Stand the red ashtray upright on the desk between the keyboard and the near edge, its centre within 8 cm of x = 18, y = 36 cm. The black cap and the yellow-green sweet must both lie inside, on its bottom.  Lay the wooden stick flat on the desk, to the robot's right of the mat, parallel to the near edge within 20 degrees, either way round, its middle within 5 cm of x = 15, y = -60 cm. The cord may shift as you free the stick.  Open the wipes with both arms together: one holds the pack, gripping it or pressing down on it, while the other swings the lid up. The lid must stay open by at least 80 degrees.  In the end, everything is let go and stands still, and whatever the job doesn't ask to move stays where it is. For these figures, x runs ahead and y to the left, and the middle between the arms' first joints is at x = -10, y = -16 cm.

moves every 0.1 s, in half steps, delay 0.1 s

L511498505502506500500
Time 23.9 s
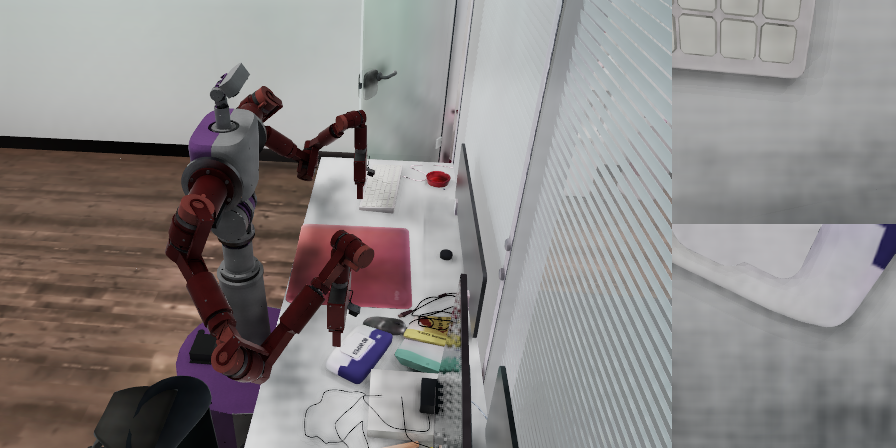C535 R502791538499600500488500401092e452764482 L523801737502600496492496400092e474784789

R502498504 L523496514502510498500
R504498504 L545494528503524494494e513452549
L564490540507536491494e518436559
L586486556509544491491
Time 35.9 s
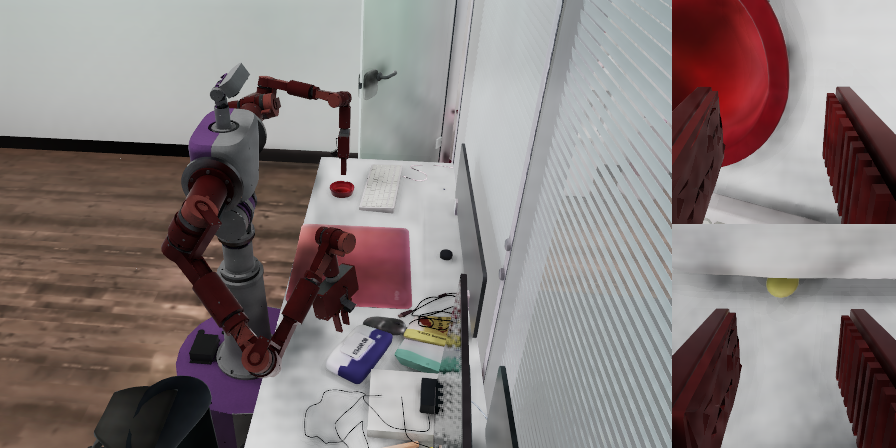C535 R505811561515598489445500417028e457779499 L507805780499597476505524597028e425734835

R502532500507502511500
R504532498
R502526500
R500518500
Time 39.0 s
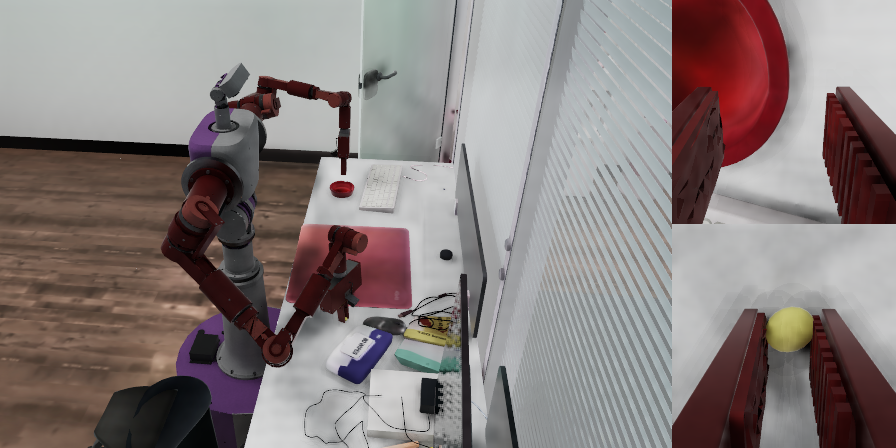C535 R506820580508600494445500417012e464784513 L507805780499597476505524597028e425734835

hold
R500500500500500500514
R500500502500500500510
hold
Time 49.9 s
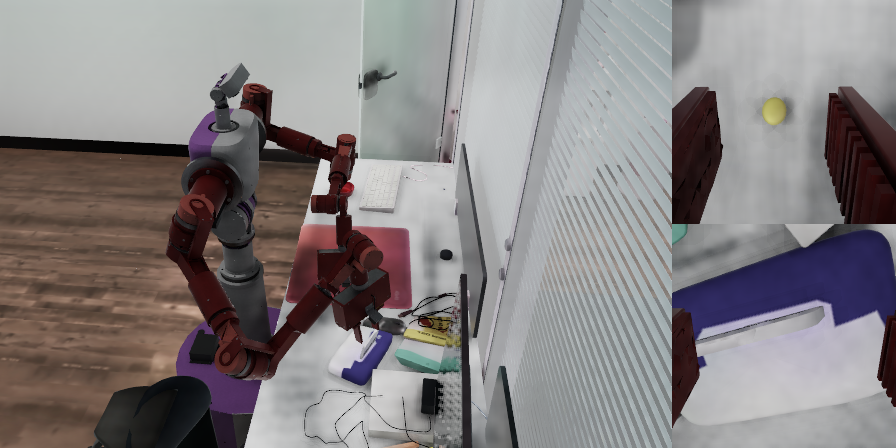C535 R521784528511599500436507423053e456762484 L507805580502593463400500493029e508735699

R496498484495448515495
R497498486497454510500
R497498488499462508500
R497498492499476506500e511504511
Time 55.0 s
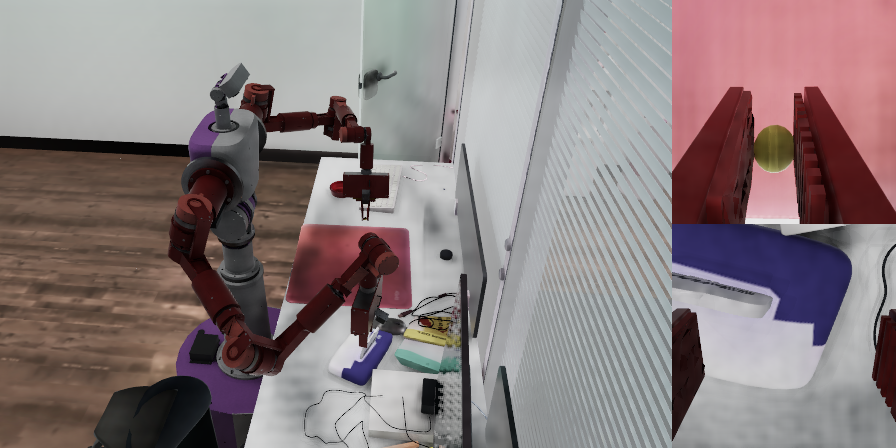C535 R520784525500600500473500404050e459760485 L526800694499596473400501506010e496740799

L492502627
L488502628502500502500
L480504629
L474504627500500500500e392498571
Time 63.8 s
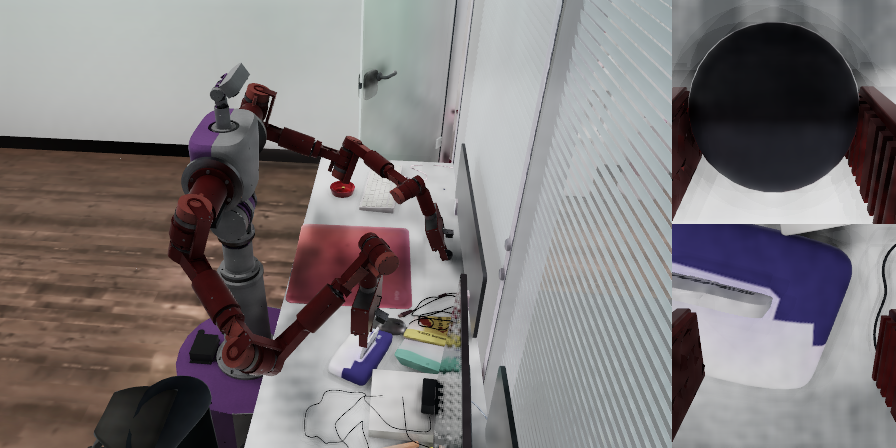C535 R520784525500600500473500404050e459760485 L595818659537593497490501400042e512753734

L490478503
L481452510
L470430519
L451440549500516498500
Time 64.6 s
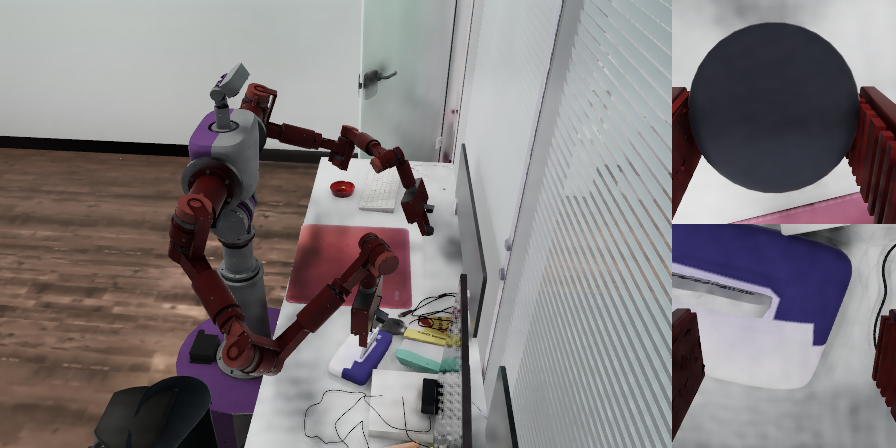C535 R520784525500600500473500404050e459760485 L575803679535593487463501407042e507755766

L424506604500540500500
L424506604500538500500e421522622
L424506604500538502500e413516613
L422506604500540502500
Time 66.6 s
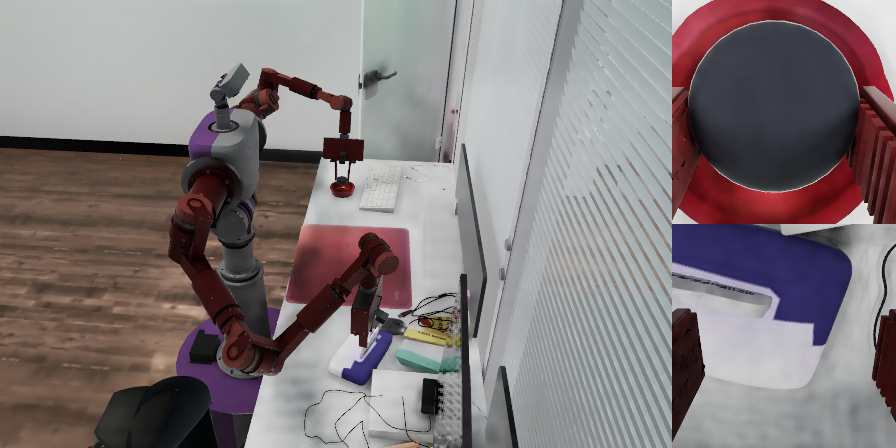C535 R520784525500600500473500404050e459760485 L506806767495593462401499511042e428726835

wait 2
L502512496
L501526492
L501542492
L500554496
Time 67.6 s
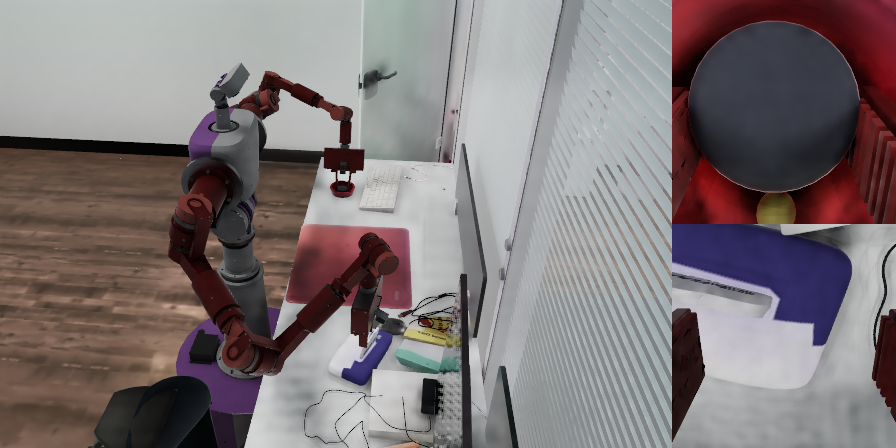C535 R520784525500600500473500404050e459760485 L506816766496593462400500510042e430729835

hold
hold
L500500500500500500514
L500498500500500500507
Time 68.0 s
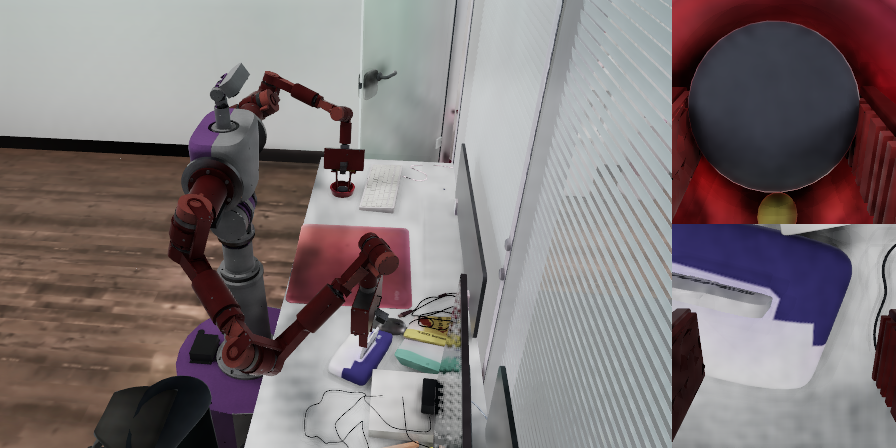C535 R520784525500600500473500404050e459760485 L506817766496592462401500510050e430729835

hold
hold
L500488502
L500476500
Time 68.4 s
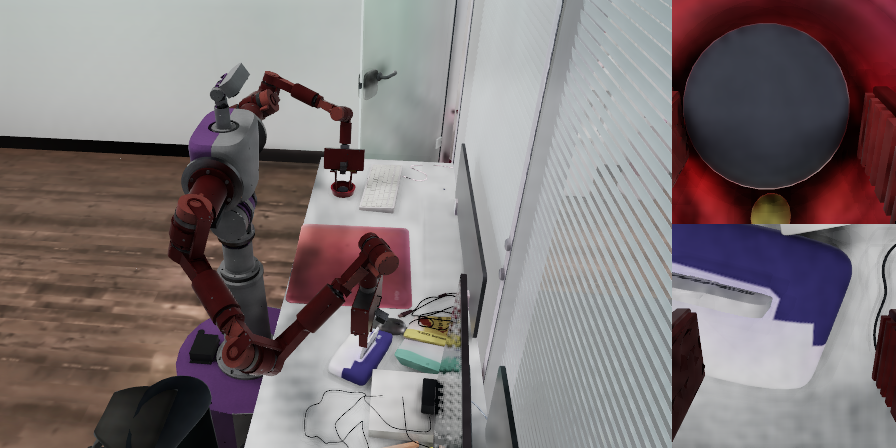C535 R520784525500600500473500404050e459760485 L506817766496592462401499510049e430729835

L500452502
L500430504
L503424506
L503424508
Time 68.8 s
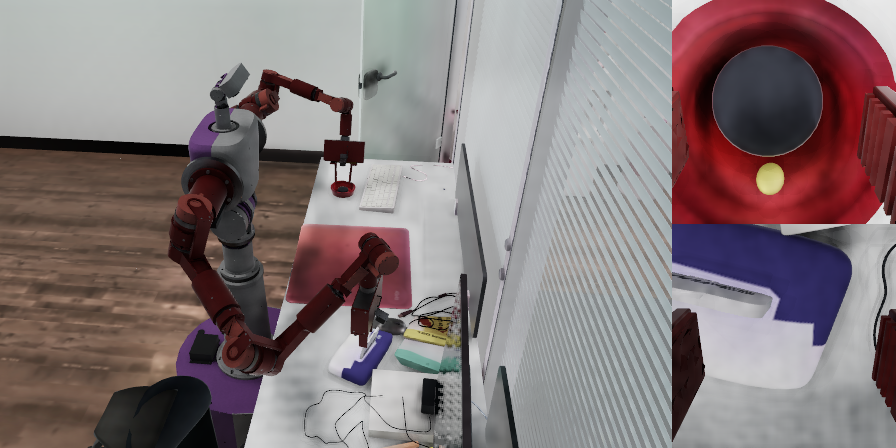C535 R520784525500600500473500404050e459760485 L506806766495592462401499510049e429728835

L503444506
L502466502
L500486500
hold
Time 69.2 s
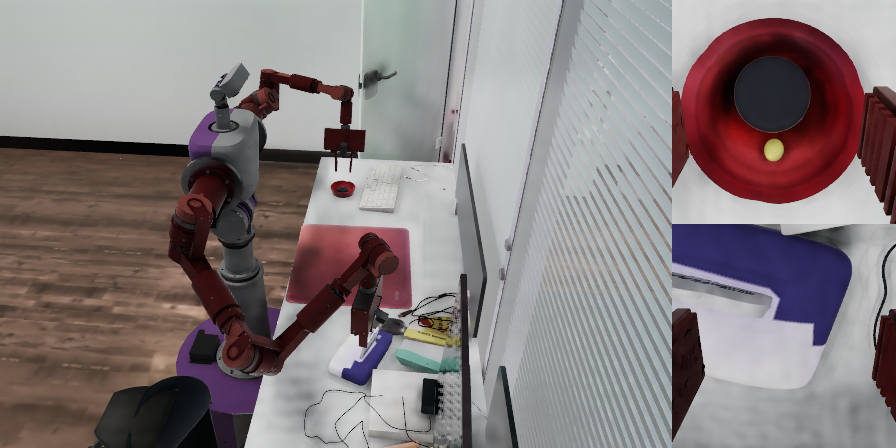C535 R520784525500600500473500404050e459760485 L507795767496592462401499510049e429727835

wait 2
R502500500e502500502
R506498501500496498500e500504504
R510494501503490494500e499510506
R514492499505488491500e495516509
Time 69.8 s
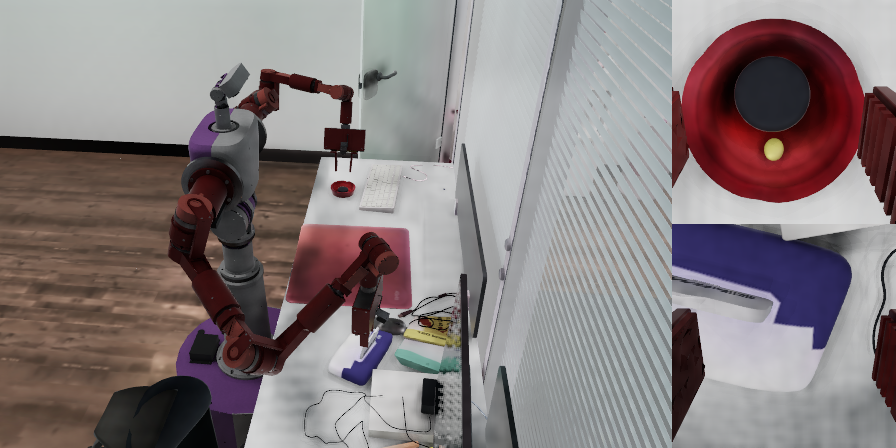C535 R521783525502600501477501403050e459761486 L507795767496592462401499510049e428727835

R516490496505488489500e495520511
R520488494507484487500e493524513
R521486490507482485500e491528515
R521486484506482483500e490530517
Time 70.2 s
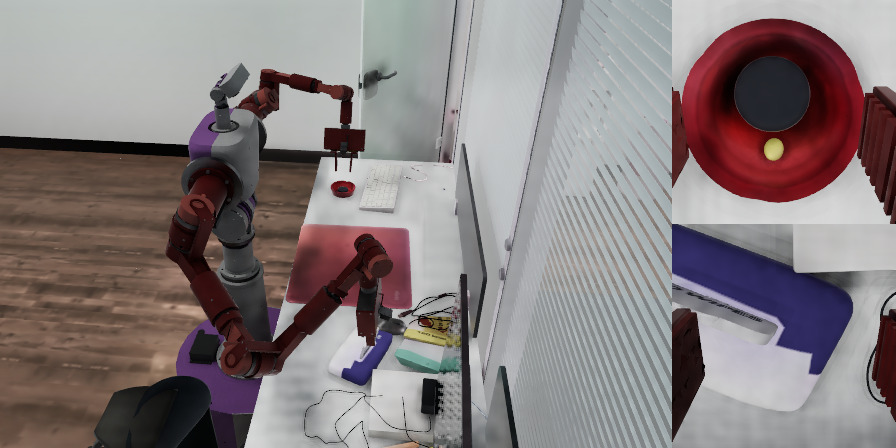C535 R525780523511599506489507401050e458766488 L507795767496592462401499510049e428727835

R518486476506482481500e486532517
R517488468506482481500e484534518
R514492458504484482500e482534520
R509494449502486482500e480536520
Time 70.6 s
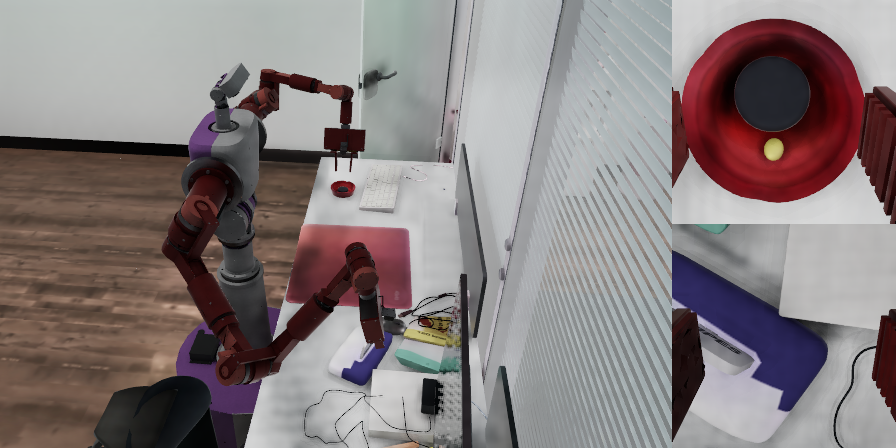C535 R529777516524596513506512401050e454773492 L507795767496592462401499510049e428727835

R502498441502488482500e478536520
R495504432500490484500e474536521
R487510425499490486500e472534519
R480516420499492486500e470532519
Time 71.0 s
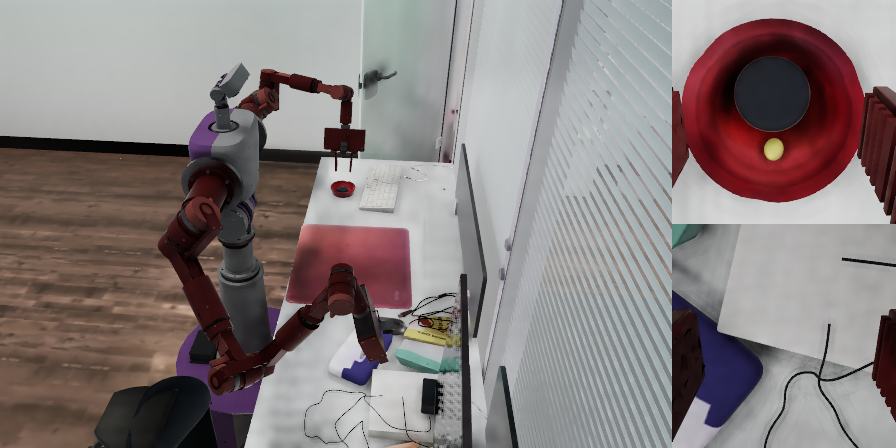C535 R528777502535592515517510402050e449780496 L507795767496592462401499510049e428727835

R472522414497496488500e468532517
R461530413497498492500e468530517
R455534414497498494500e467526515
R450536418495498494500e467524513
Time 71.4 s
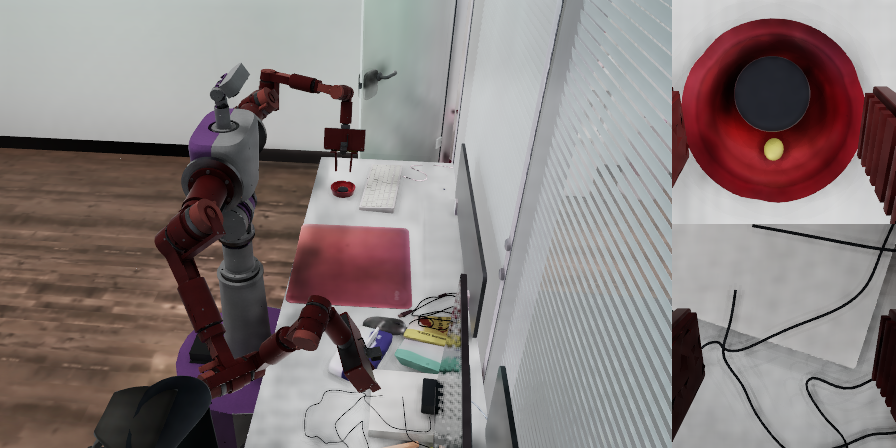C535 R522781485541590514521506402050e443786499 L507795767496592462401499510049e428727835

R446538425494500497500e467522513
R445538431e471520511
R448536439496500500500e475516508
R451532449e477514508
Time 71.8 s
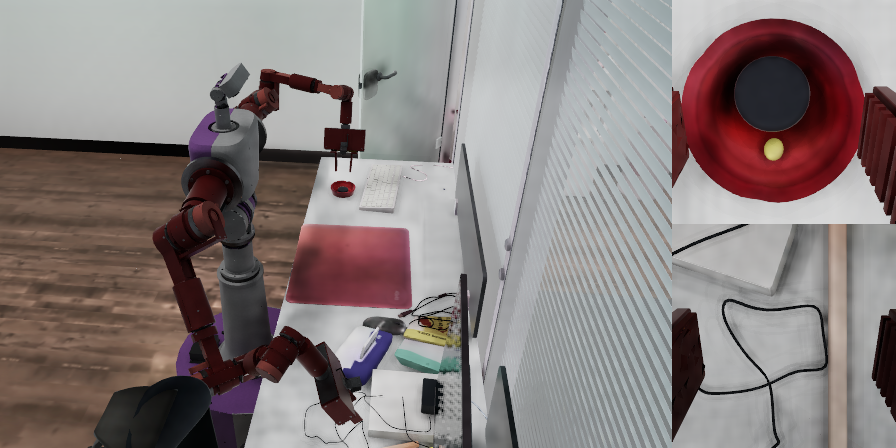C535 R509790467543590511522501403050e436790502 L507795767496592462401499510049e428727835

R458528460e481510508
R469520473498502500500e486508505
R483512486e492506505
R493506495e498502500
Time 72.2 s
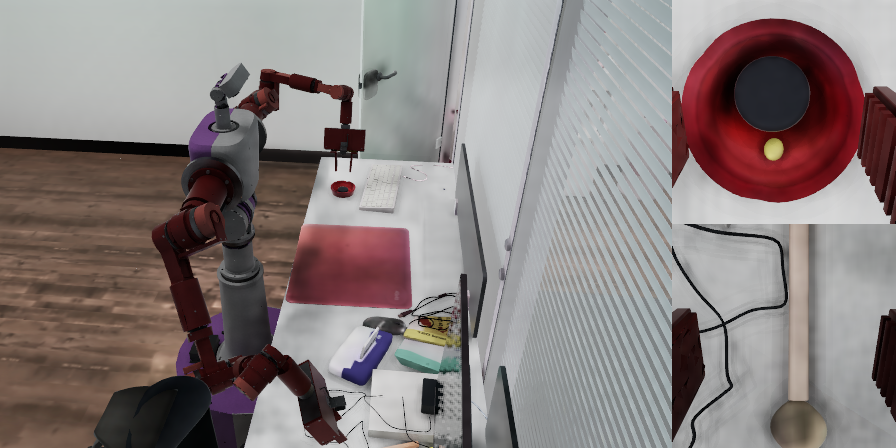C535 R503794461543590509522500402050e433792503 L507795767496592462401499510049e428727835

hold
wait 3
R502510500500500502495
R502520500500500502495
R504542498500500500489
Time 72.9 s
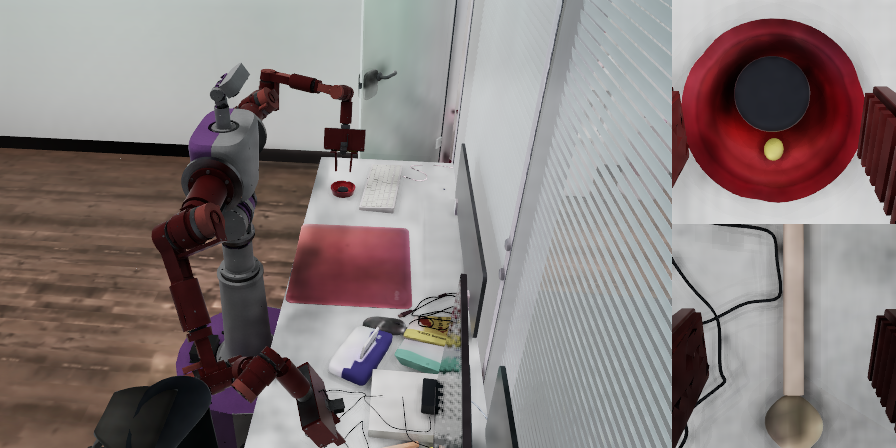C535 R503795461543590509521500402047e432793504 L507795767496592462401499510049e428727835

R506560497500498500490e463520514
R506570497500498500485e459520514
R506576497500500502487
R504560500500500502495
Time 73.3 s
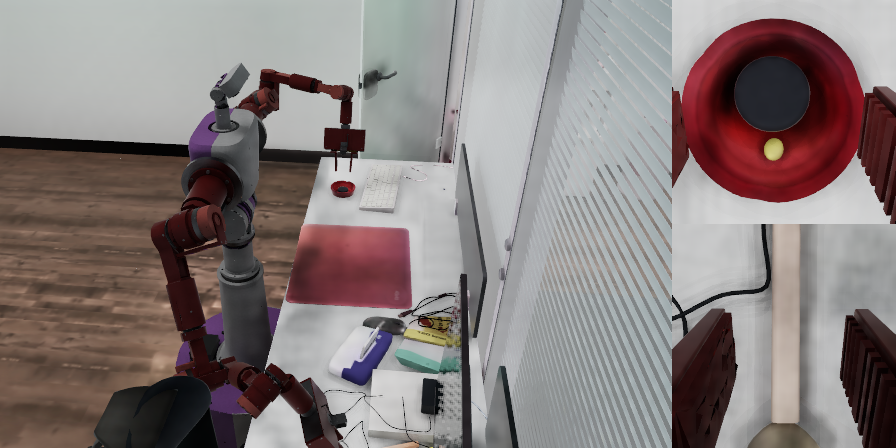C535 R504810460542590509522499402028e426797507 L507795767496592462401499510049e428727835

R500542500
R500528500
R500518500
R500508500
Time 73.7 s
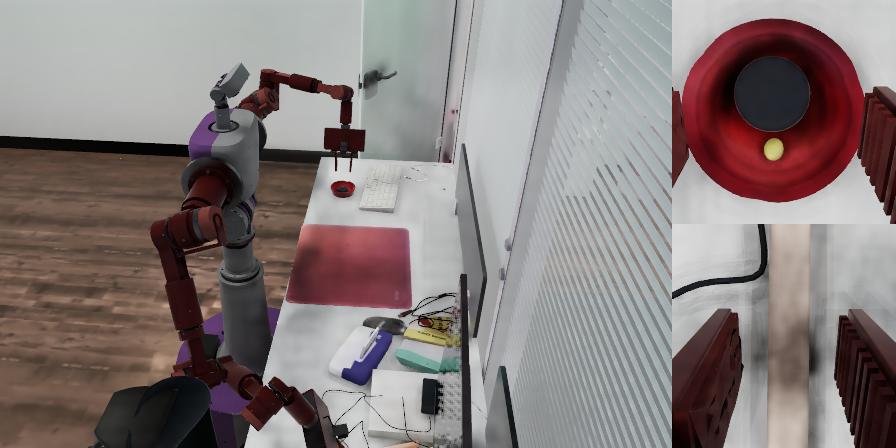C535 R505817460542590509523499403027e424799510 L507795767496592462401499510049e428727835

hold
hold
hold
R500506500
R500510500
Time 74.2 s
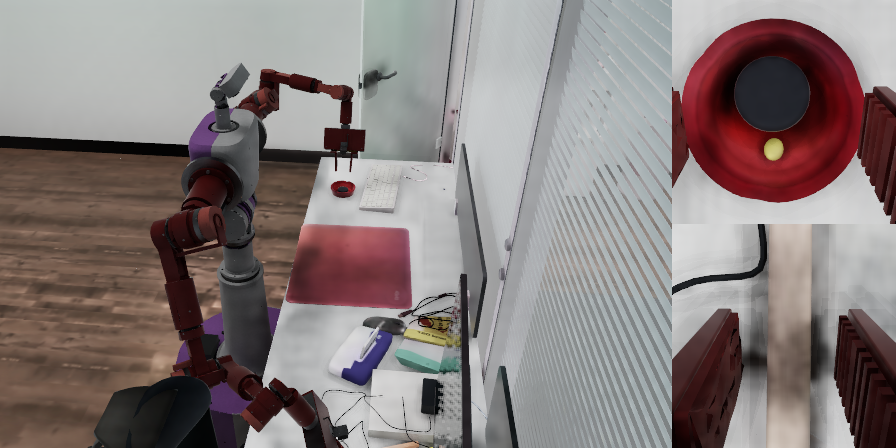C535 R505817460542590509523500403027e424799510 L507795767496592462401499510049e428727835

R500506500500500500480
R500502500500500500480
R500500500500500500495
R500500500500500500495
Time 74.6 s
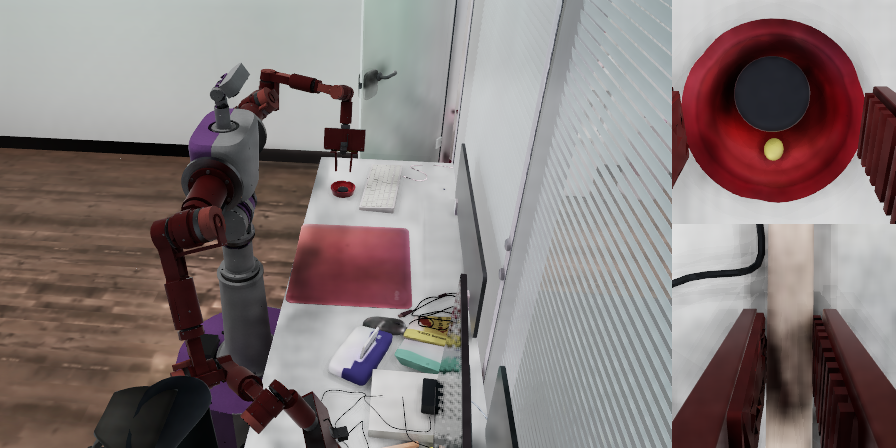C535 R505818460542590509522499403013e423799511 L507795767496592462401499510049e428727835

R500500500500500500495
hold
R500488500
R500476500
R497460508
R495446515500502500490
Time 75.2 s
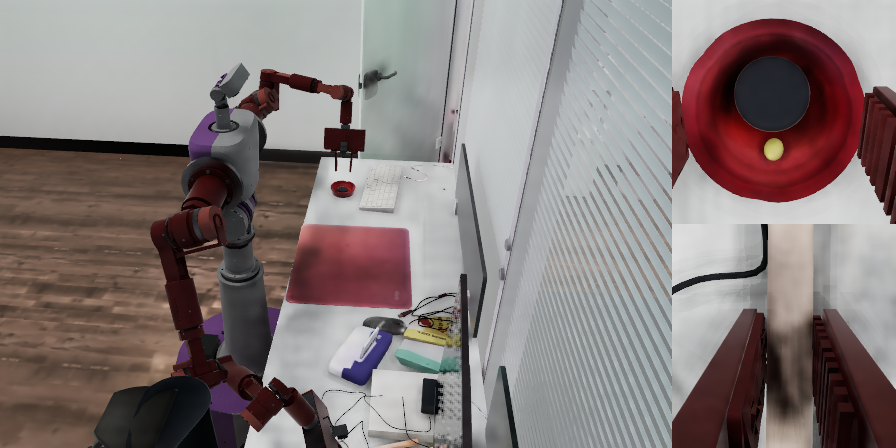C535 R504814461542590509523500403013e424799511 L507795767496592462401499510049e428727835

R494464523500520500490
R491484529500534500490
R485496552500546500490
R479500568500558500490
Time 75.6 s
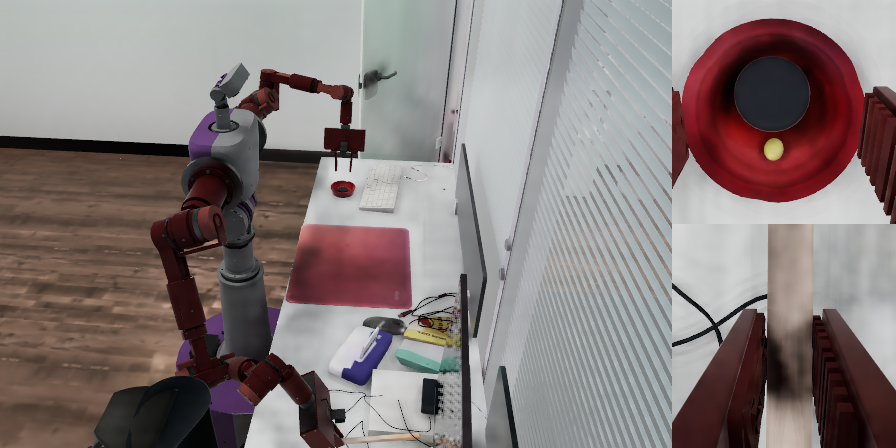C535 R502808467543590498498499400012e425802518 L507795767496592462401499510049e428727835

R477504577500558500490
R477504577500558500490e480530588
R475502577500560498490e480524584
R475502577500560500490
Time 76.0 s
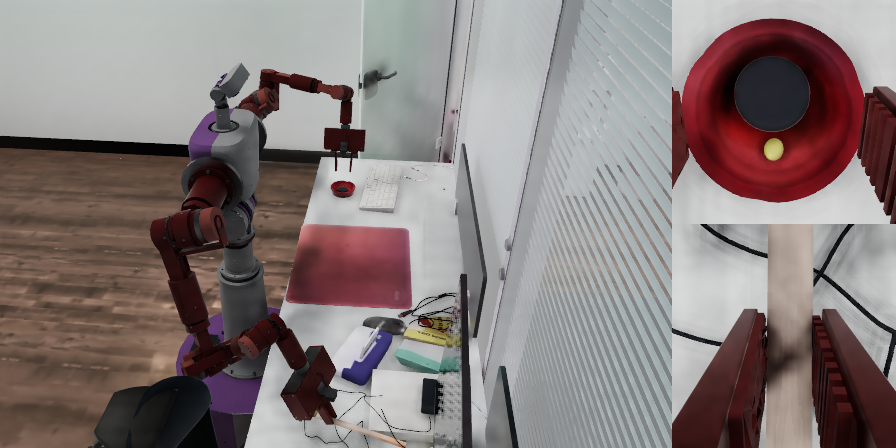C535 R497808484538590479452500412012e421808533 L507795767496592462401499510049e428727835

R475502577500560500490
R475502577500560500490
R473502575498558502490
R467504576496562504490e485436301
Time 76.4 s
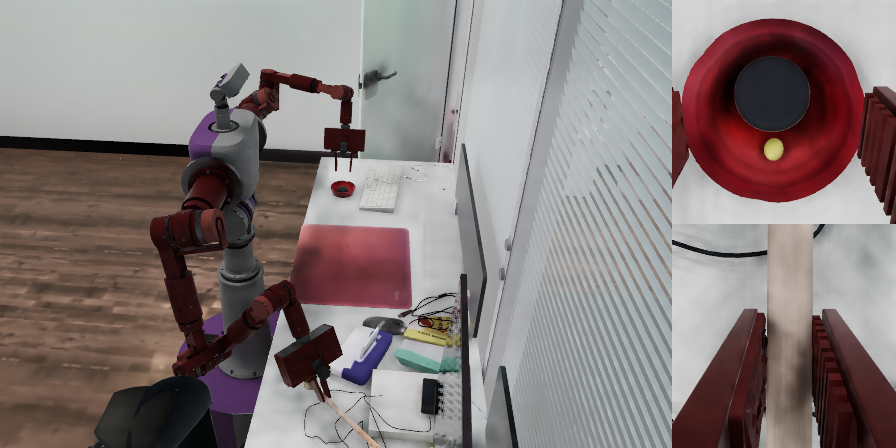C535 R493808498529590467422502437012e416809534 L507795767496592462401499510049e428727835

R458506580496570504490e545464409
R460504582496572504490e579520569
R475500573496562502490e572562728
R478506583502564498490
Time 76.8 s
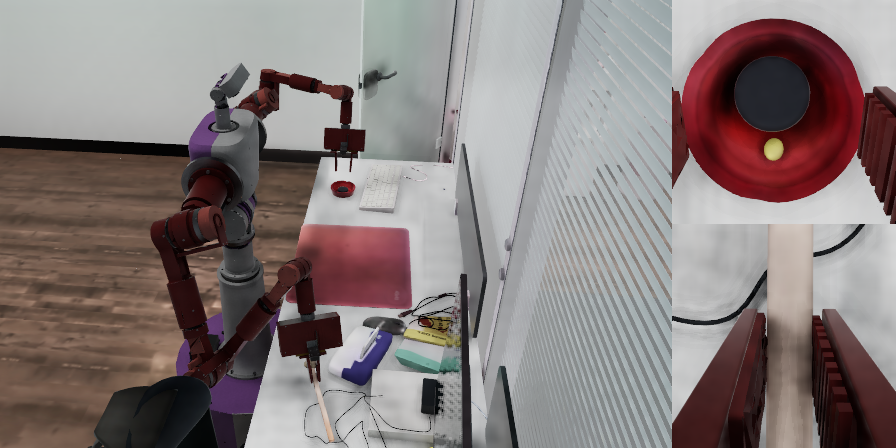C535 R486809515506589455401500486012e422807530 L507795767496592462401499510049e428727835

R477506571504556500490e537510679
R485504554502544500490e526494624
R484510562500524500490
R481514574
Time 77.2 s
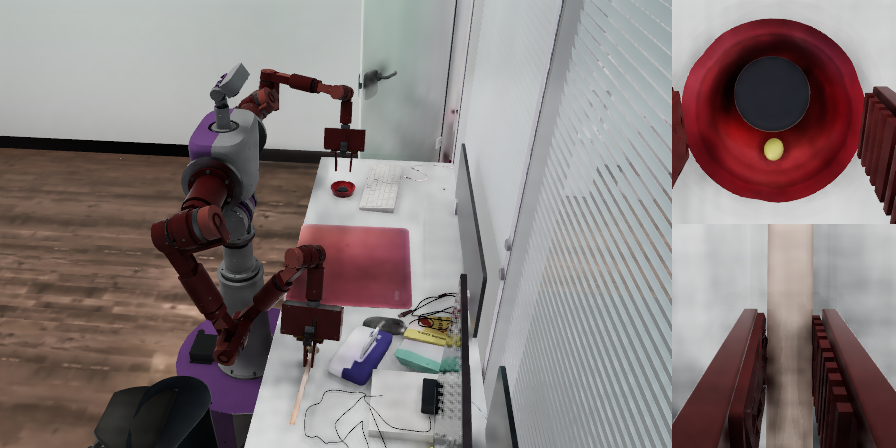C535 R482810527492590457402500518012e428810562 L507795767496592462401499510049e428727835

R478520581e453494597
R476526585e439488614
R480524568
R488518543
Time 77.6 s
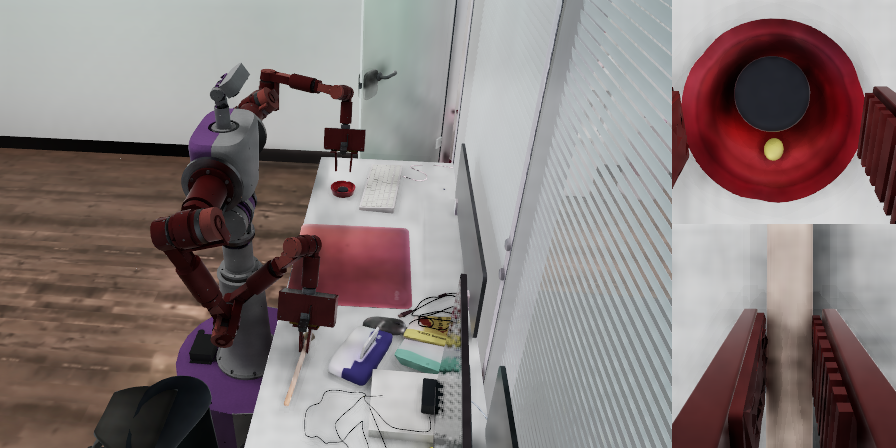C535 R477815545492590457402500519012e419809580 L507795767496592462401499510049e428727835

R494518521e473490537
R499518506e477492532
R498510502
hold
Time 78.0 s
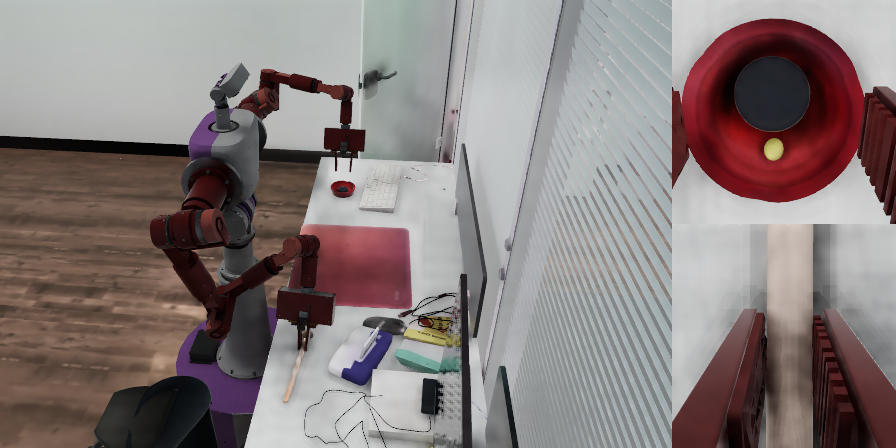C535 R476818547492590457402500519012e414808586 L507795767496592462401499510049e428727835

hold
hold
R500500500500500500517
R500500500500500500517
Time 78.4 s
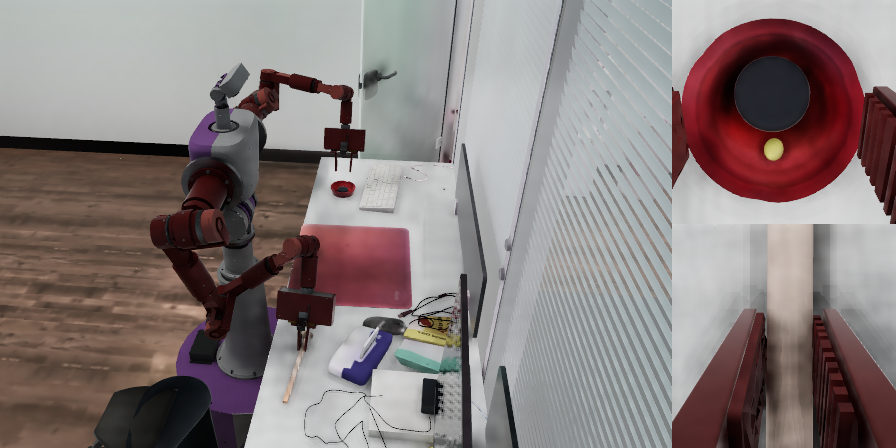C535 R476818547492590457402500519022e414808586 L507795767496592462401499510049e428727835

R500498500500500500508
hold
R502490502
R502482502
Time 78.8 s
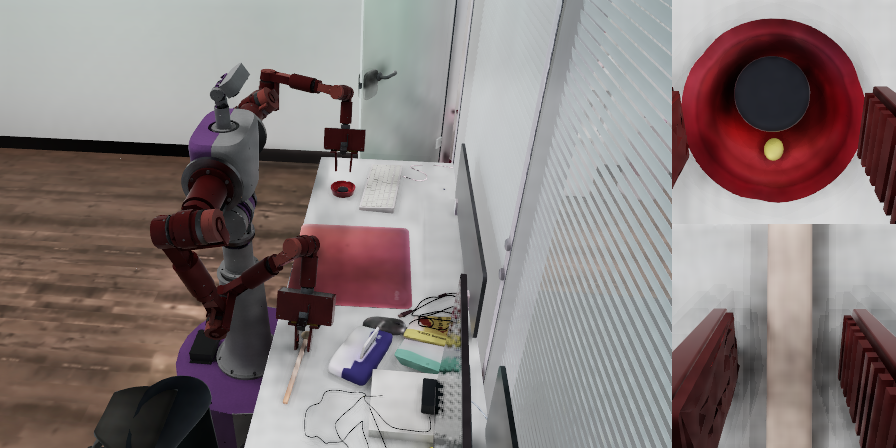C535 R476818547491590457402500520029e415807586 L507795767496592462401499510049e428727835

R513464509500500500505
R522450516500500500505e555482529
R528446519500500498507e558476537
R529448525502500498506
